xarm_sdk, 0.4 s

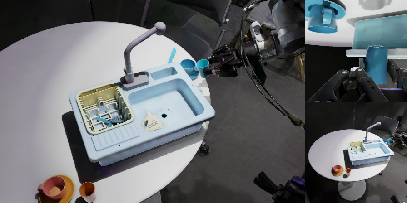R 603 -240 116, 66 65 -38, -69 72 3, 38. Camera 262 414 772, 43 -49 -76, -75 -66 0
arm.set_servo_cartesian([603.0, -240.2, 115.8, 175.3, 67.7, -140.7])
arm.set_gripper_position(388)

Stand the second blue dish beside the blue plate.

arm.set_servo_cartesian([609.6, -244.2, 107.8, 180.5, 68.6, -135.9])
arm.set_gripper_position(2)
